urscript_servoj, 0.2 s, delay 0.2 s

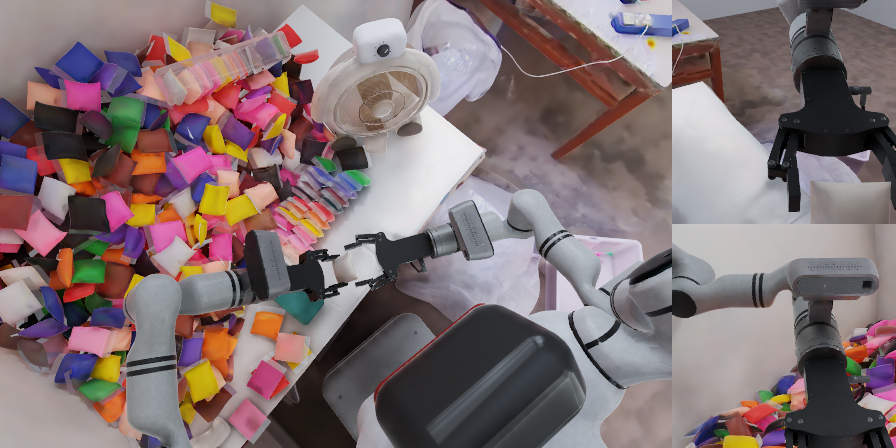R joints -11 114 -95 -68 -63 -81 59, 248 -59 136, 37 93 -3, 93 -37 0, 64. L joints -45 -103 107 62 84 84 -93, 264 -19 119, -30 -73 -61, -93 37 0, 47. Camera 180 42 849, 21 -16 -97, -61 -79 0
servoj([-0.1992, 1.9920, -1.6616, -1.1838, -1.0988, -1.4179, 1.0229]) # right
rq_move(0) # right
servoj([-0.7799, -1.7938, 1.8627, 1.0796, 1.4587, 1.4669, -1.6207]) # left
rq_move(67) # left

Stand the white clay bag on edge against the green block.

servoj([-0.1960, 1.9771, -1.7035, -1.1987, -1.0724, -1.3745, 1.0206]) # right
rq_move(142) # left
